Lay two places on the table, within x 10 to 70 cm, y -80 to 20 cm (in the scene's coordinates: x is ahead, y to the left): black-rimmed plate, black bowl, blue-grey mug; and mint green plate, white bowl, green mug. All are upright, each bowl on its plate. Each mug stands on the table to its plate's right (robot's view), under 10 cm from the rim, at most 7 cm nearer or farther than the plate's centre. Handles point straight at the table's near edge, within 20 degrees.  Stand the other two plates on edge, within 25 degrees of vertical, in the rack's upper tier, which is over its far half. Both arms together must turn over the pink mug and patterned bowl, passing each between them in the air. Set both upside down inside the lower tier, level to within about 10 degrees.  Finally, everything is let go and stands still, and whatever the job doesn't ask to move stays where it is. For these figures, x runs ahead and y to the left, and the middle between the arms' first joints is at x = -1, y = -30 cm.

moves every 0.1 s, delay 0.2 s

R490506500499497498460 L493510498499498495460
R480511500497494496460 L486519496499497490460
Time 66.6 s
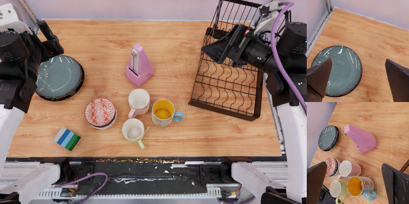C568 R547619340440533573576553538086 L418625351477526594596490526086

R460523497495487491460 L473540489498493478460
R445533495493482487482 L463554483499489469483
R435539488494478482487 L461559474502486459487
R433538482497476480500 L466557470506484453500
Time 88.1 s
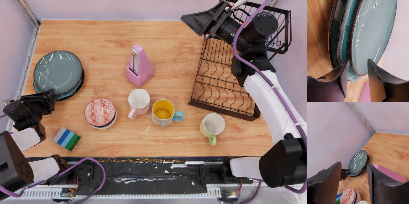C568 R527611361423491563544564563040 L398691335481545587508412547029

L497505500498497498500
L497505500498497498500
L497505500498497498500
L497505500498497498500
L497505500498497498500
L494496504500497499500
L492488507501498499500
L492490509
L493492511500497499500
L495491512
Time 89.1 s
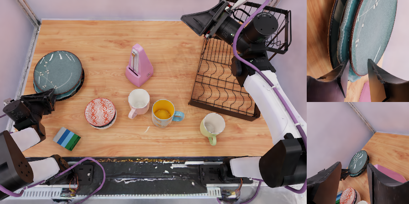C568 R527611361423491563544564563040 L398691335481546587508413548029

L495491513501497500500
L493490514502497500500
L493488515502497499500
L492487519504497500500
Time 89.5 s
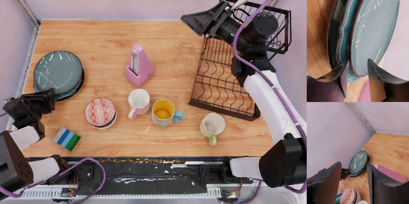C568 R527611361423491563544564563040 L398691336481548586508413550029

L492486522506496501500
L492488525506496501500
L492490526507496501500
L494499518505497500500
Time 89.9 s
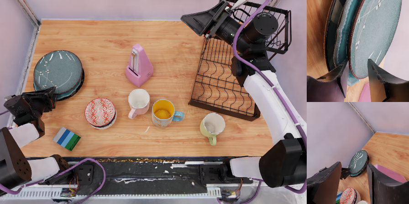C568 R527611361423491563544564563040 L399692339482549585507414550029

L496508509503497500500
L497507504501497500500
L497507501500497500500
L497507500498497500500
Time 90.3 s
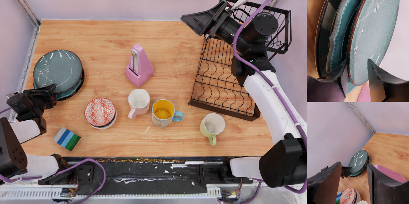C568 R527611361423491563544564563040 L398692342482545588507412546028

L497508500498497500500
L497508500497497500500
L497508500497497500500
L497508500497497500500
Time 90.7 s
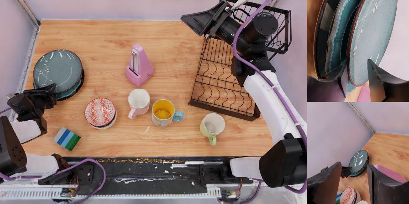C568 R527611361423491563544564563040 L398692342481544588507411546028

L497508500497497500500
L497508499497497500472
L497507498497497500472
L497502499499498500482
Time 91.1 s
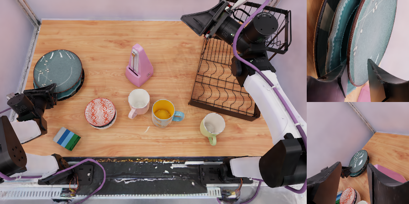C568 R527611361423491563544564563040 L398693341481546587506412548018

L497494502501499500496
L497494502501499500495
L498494502501499500495
L499483503
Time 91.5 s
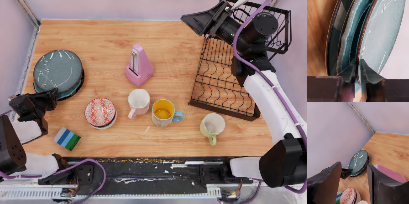C568 R527611361423491563544564563040 L398695340480547586506413549006

L499472503
L502450505504501500495
L505430509507503501496
L514411514511510502496
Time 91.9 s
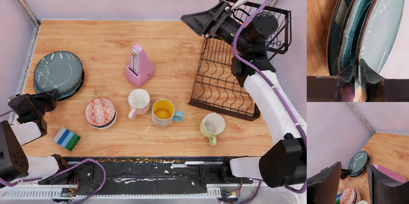C568 R527611361423491563544564563040 L399693338481551584504415552005

L523395518515515504497
L534382523519524507497
L543368528525532509497
L551359532531540510497
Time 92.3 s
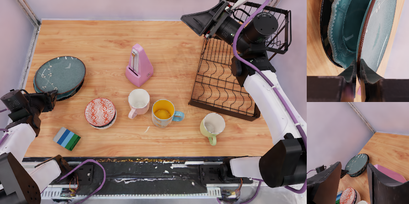C568 R527611361423491563544564563040 L405683334488561578509422562004

L558358532535544510497
L566357526539548509497
L574357520542552507497
L578367518544552505497
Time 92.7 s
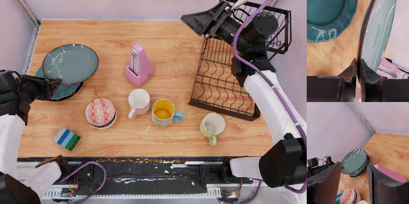C568 R527611361423491563544564563040 L419660339513556582534420549004

L580375515545552503497
L586394514545550502497
L589407513544549501497
L591419512545545500497
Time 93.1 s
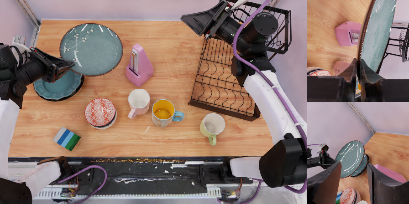C568 R527611361423491563544564563040 L440641345549543576552416514004

L589424513547541499497
L570426510543532495497
L554426507539524492497
L532422505534516489497
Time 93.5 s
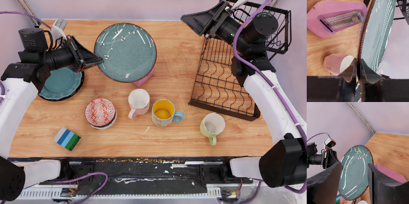C568 R527611361423491563544564563040 L466643347573539556556419482004

L517419508532510488497
L512419509530508488497
L511420508529508488497
L511420507528508488497
